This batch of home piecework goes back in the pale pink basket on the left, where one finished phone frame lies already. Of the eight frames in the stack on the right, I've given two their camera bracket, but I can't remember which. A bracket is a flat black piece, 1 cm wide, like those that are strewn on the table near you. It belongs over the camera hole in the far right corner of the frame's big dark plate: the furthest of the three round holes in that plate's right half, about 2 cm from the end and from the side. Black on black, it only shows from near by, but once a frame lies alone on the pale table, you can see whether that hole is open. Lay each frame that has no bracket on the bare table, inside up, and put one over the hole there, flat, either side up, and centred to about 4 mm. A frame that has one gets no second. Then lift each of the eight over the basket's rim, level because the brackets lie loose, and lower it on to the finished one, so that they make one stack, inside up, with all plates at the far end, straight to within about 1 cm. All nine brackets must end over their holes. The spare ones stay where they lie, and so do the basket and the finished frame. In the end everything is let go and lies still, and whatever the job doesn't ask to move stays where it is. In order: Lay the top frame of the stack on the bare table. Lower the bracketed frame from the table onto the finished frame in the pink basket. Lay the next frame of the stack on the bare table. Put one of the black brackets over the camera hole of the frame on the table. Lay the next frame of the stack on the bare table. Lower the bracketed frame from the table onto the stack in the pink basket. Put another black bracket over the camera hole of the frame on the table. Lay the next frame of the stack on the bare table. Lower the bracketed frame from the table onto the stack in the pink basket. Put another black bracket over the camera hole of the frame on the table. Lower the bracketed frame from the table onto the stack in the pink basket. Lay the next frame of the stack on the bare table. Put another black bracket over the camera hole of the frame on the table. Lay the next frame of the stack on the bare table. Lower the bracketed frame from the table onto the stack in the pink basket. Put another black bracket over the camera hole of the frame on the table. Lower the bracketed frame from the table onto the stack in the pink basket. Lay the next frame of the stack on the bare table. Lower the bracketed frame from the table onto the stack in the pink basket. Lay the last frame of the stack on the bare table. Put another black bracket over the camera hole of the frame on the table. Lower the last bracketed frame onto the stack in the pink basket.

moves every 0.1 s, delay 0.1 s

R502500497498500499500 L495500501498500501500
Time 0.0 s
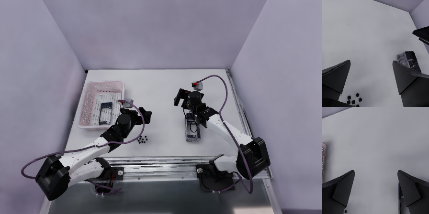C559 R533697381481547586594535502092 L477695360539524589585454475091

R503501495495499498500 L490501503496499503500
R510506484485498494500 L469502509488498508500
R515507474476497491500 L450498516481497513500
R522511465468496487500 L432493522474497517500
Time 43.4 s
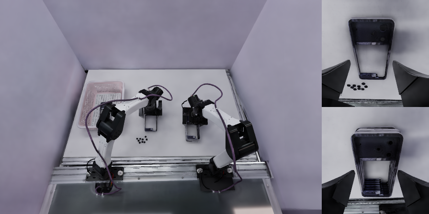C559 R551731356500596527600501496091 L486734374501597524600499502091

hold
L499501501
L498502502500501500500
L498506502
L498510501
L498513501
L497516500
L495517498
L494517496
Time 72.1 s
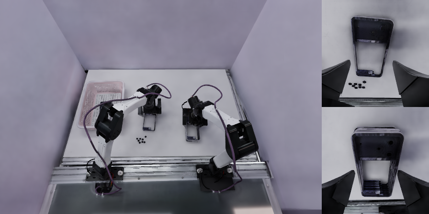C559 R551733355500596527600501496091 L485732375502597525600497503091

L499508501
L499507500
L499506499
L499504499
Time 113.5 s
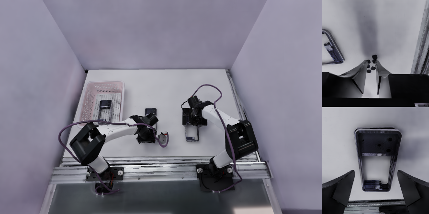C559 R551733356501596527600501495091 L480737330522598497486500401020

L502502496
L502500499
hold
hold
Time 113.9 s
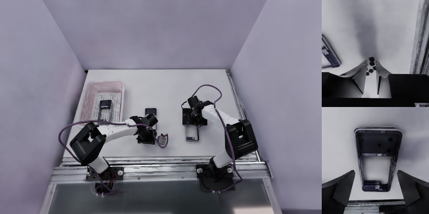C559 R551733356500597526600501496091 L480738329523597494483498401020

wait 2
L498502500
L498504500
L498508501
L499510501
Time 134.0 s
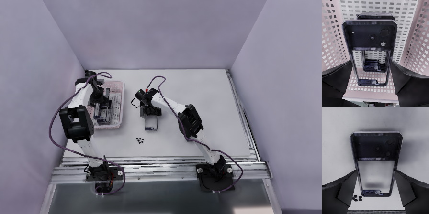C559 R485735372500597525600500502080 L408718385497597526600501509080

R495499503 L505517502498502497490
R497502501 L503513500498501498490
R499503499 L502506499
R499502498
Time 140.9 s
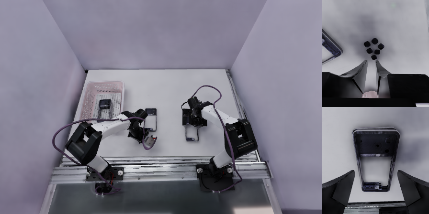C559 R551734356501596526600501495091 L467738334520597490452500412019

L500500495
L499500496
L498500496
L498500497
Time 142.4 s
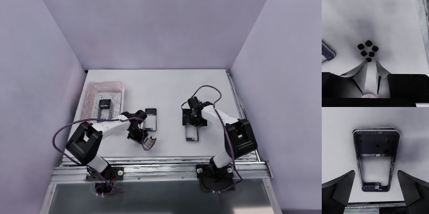C559 R551734356501596526600501495091 L466739332520597486452497412019

L504509505
L504508505
L504508505
L504508505502500499481
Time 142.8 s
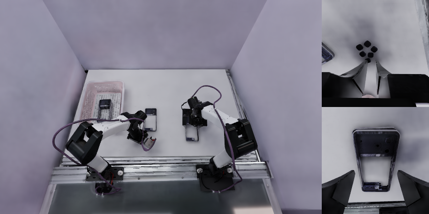C559 R551734356501596526600501495091 L466740332520597486452497412019

L504507505502500499481
L502507503501500499489
L501507500
L501507500
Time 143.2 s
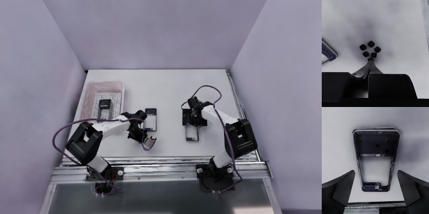C559 R551734356501596526600501495091 L467740333521597488452499412000

L500507500
L500507500
L501507500
L501501500
L501495500
L500480500
L500464500
L504462505500495500500
L508462511501491498500
L513472521502478498500
L516481526501467499500
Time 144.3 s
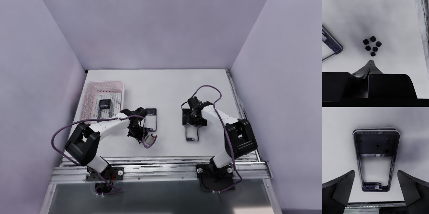C559 R551734356501596526600501495091 L468734334520597487455497411000

L520486535501457499500
L522490540501451499500
L523491546503448499500
L524489549505446499500
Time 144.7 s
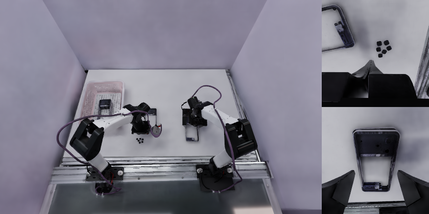C559 R551734356501596526600501495091 L472732339522597490483494402000

L525488552506446499500
L524488552506445499500
L523488552506445499500
L522488552506444499500
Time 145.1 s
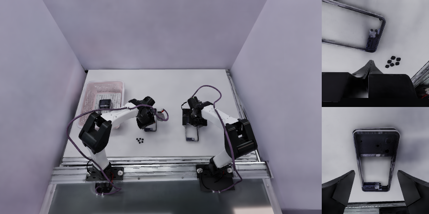C559 R551734356501596526600501495091 L478732350522598500529493405000

L522487552507444499500
L522487551507444499500
L520488549506444499500
L518488547505444500500
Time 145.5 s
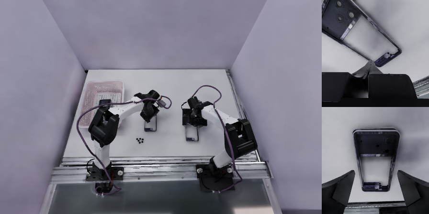C559 R551734356501596526600501495091 L484733362518598511570495429000

L515490545505444500500
L513492542504445501500
L508496534504454502500
L505500528504463502500
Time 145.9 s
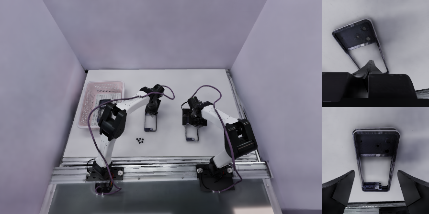C559 R551734356501596526600501495091 L491733376510598519597495475000

L499500519504475502500
L498498514505484502500
L498492514506490501500
L498490514507494501500
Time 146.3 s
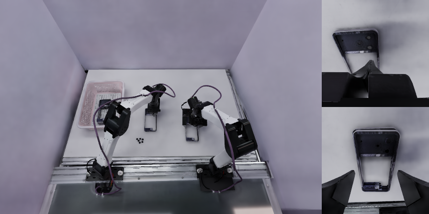C559 R551734356501596526600501495091 L491736378504598518600497497000

L498490514507495501500
L498490514507496501500
L498490514507496501500
L498490514506497501500
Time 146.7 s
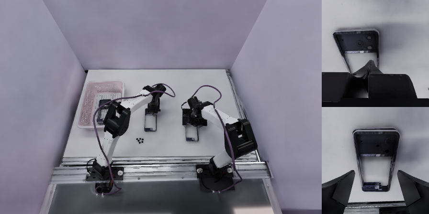C559 R551734356501596526600501495091 L491736378503598518600497499000

L499490513506497501500
L501490512505498500500
L502491509504499500500
L502495505
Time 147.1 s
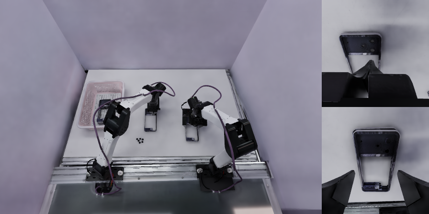C559 R551734356501596526600501495091 L490735380501598522600499501000

L501498501
hold
L501500498
L501501498
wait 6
L501497499500500500520
L501493499500500500520
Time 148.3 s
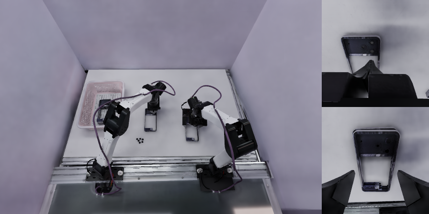C559 R551734356501596526600501495091 L491734382501597524600498502000

L500490498500501500518
L500487498
L496490486499509500500
L492492475500516500500
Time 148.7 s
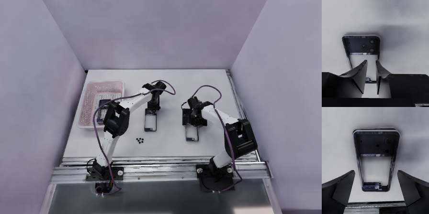C559 R551734356501596526600501495091 L491732382501597524600499501020

L486493457500529500500
L484490444501540498500
L488486440503548496500
L492486441505552494500
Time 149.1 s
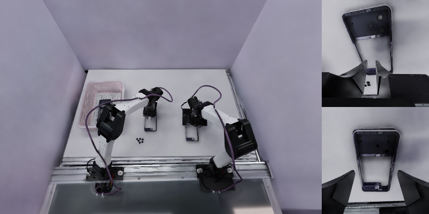C559 R551734356501596526600501495091 L484733368502598518598502480020

L491491441505554494500
L490496440503554495500
L490500445502550495500
L492502450502546496500
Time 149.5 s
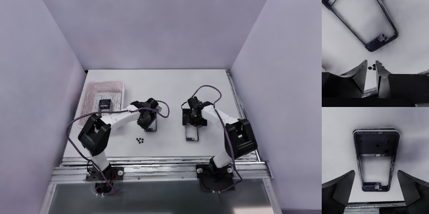C559 R551734356501596526600501495091 L479730348512598516578500438020

L496513466502534496500
L500522479501524496500
L503527491501514496500
L504527496501509496500
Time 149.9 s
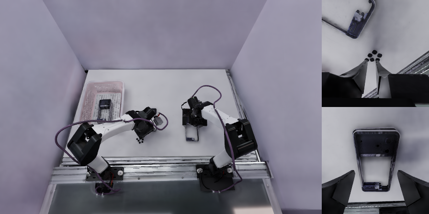C559 R551734356501596526600501495091 L476733337518598512556500417020

L505520498500506497500
L505515497500505497500
L504511496499504498500
L503509495499504498500
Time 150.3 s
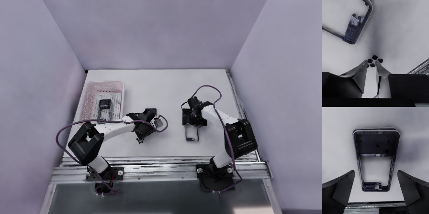C559 R551734356501596526600501495091 L477736338519597513553500415020

L502509494498504498500
L501509493498504499500
L501508493498503499500
L501505495
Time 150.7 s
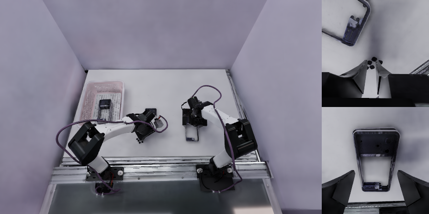C559 R551734356501596526600501495091 L477738337521597512552500414020

L501503498
hold
hold
hold
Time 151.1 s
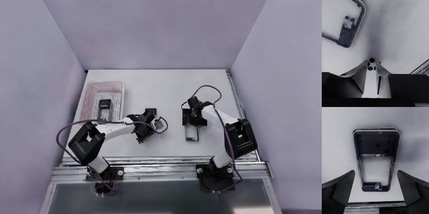C559 R551734356501596526600501495091 L478738336522597511550499413020

hold
L499502500
L500504500
L500505500
L500506500
L499504499
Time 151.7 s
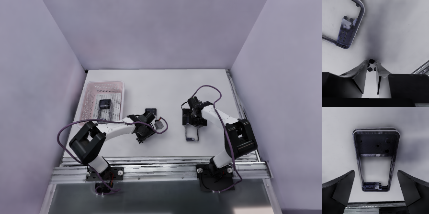C559 R551734356501596526600501495091 L477740336522597511550498413020

L498502499
L498502499
L498501499
L498501498
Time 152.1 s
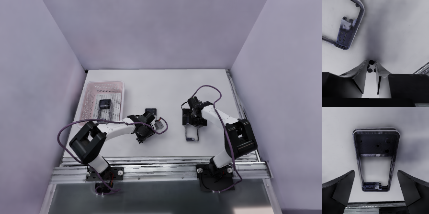C559 R551734356501596526600501495091 L478740336522597511550499413020

L498501498
L498501499
L498501499
L498501499
L498501499
L498501499
L498501499
L498501498
L498501499
L498501499
L497503498
L497504498
L497505498
L497507498
L497507498
L497507498
L497507498499499501481
L497507498499499501481
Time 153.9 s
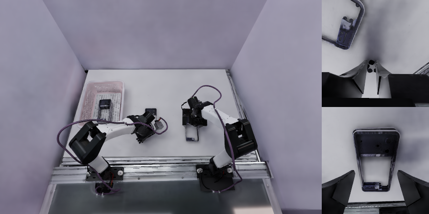C559 R551734356501596526600501495091 L478740336523597511550498413017

L496507499500499501487
L495507500501499502492
L495507500501499502492
L495507500501499502492
L495507500
L495507500
L495501500
L495495500
L495479500
L495464500
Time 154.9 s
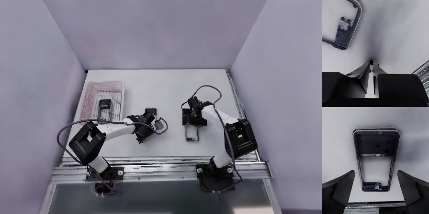C559 R551734356501596526600501495091 L478740336524597510550497413009

L497461507500494502492
L504461518502490500492
L510471537503477500492
L511482549501466501492
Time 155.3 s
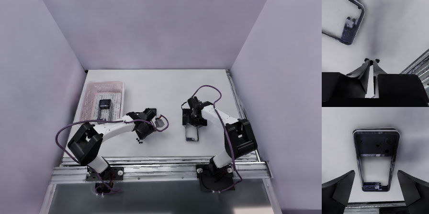C559 R551734356501596526600501495091 L479733337523597510551496414009

L513491562500455502492
L514494568499449502492
L514492569500447502492
L515489569501446501492
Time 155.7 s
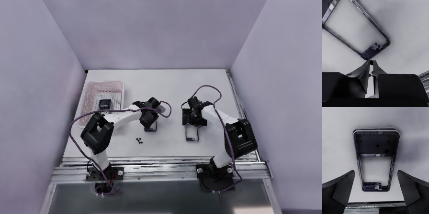C559 R551734356501596526600501495091 L485732355518597516578496438009

L512491565501447502492
L510494560500448502492
L503499544500458503492
L497503529500467503492
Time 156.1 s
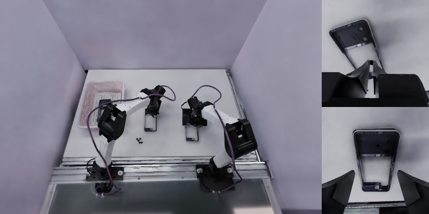C559 R551734356501596526600501495091 L493733376511597523597495478009

L490502512499478504492
L490497507501486503492
L492492508502490503492
L492490509503493502492
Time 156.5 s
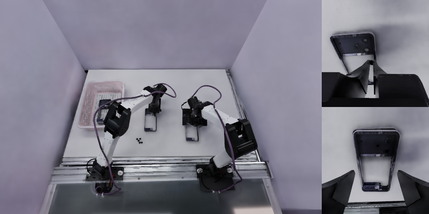C559 R551734356501596526600501495091 L493736379505598521600496495009

L492490509503494503492
L492490509503495503492
L492490509503495503492
L493491508503495502492
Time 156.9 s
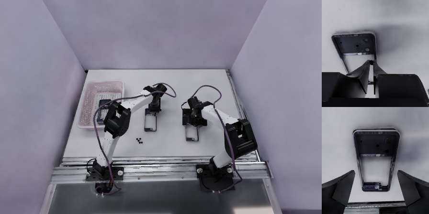C559 R551734356501596526600501495091 L493736380504597522600497498009

L494495505502497502492
L496498502
hold
L501498500
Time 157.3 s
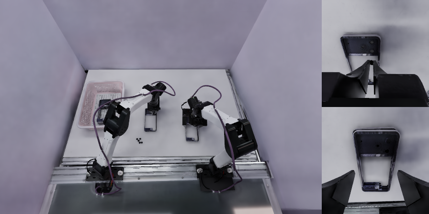C559 R551734356501596526600501495091 L490734382501597524600499501009

L502499500
L502500499
L502500499
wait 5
L501500506
L501500511
L501501523
L499505531
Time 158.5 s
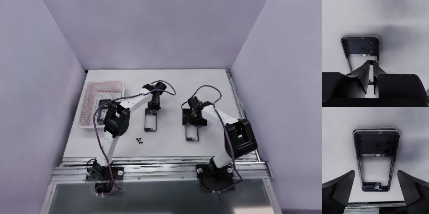C559 R551734356501596526600501495091 L491733383502597525600498501009

L495513525
L492520512496500502492
L493518499495501502492
L497513496496502501492
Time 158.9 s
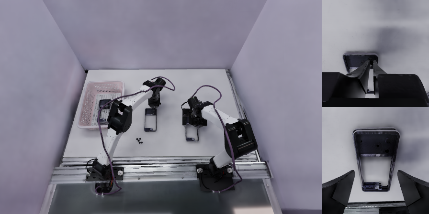C559 R551734356501596526600501495091 L491735392501596527600498503009

L499510496497502500492
L499509496497502500492
L499509496497502500492
L499509496497502500492
L499509496497502500492
L499509496497502500492
L498509497497502501492
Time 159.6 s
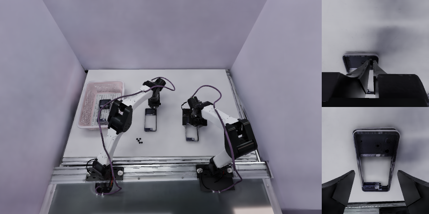C559 R551734356501596526600501495091 L491736392502597526600497503009

L498509497
L498508498
L498504499
hold
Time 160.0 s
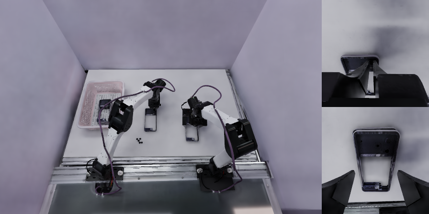C559 R551734356501596526600501495091 L491738391501597524600498501009

L499498501
L499498501
L499498500
L499498500
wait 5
L500500500
L500501500
L500501500500500500514
L500501500501500500506
L500500501501500499505
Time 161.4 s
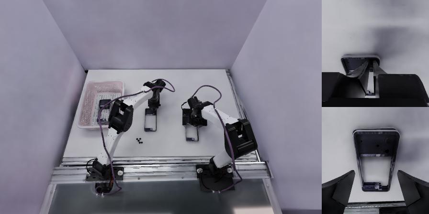C559 R551734356501596526600501495091 L491739391501597523600499501014

hold
hold
hold
hold
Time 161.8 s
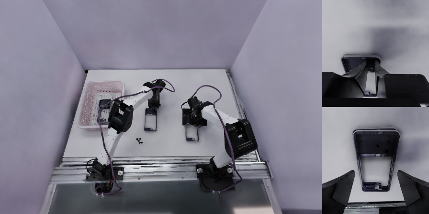C559 R551734356501596526600501495091 L491739391502597523600498501015

hold
hold
R499502500 L500494501
R499503499 L500489501
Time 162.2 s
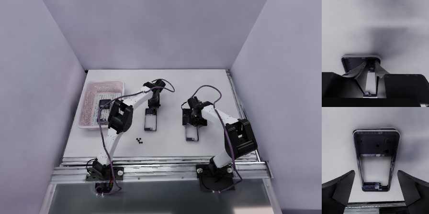C559 R551734356501596526600501495091 L491739391502597524600498501015

R499508499 L500476501
R499512500 L500462501
R500514499 L500461499
R500515498 L501465498
R501515496 L495479479500500501540
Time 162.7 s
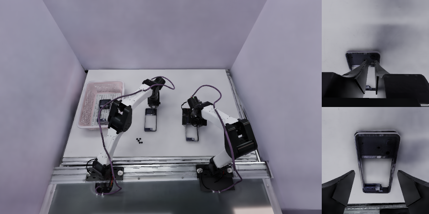C559 R551735357500596528600501495091 L491734391502597524600498502015

R501513496 L490481465500500500540
R501512495 L488481455501500499540
R501512495 L492477458505500497539
R501512494497501499500 L504485477508500495535
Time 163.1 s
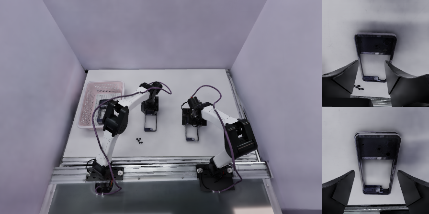C559 R550735357500596529600502495091 L483734379497599516600503502064

R501511495 L510498489508500495521
R501507497 L513506502507499496500
R500502500 L511509506506498497500
L511501507505499497500
